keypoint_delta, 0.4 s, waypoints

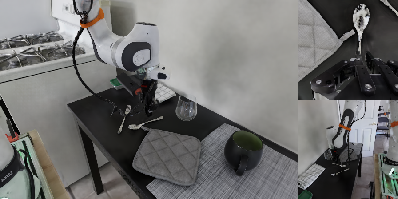R -3 449 606, 2 100 0, -50 1 87, 12. Camera 507, 0 54 84, 100 0 0

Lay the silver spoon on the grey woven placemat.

R494547495506499486487499514
